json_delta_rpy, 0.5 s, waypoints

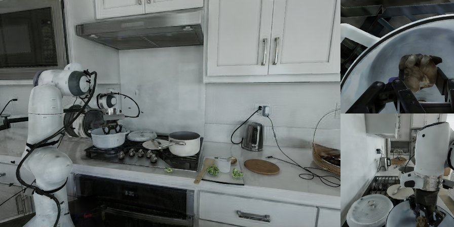R 370 429 101, -1 -3 -100, -99 15 1, 43. Camera 52 -815 476, 54 83 -16, 84 -55 -1

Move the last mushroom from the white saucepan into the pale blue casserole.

{"arm": {"position": {"x": 5.2, "y": 10.9, "z": -14.5}, "rotation": {"roll": 1.3, "pitch": -0.6, "yaw": 0.0}}}
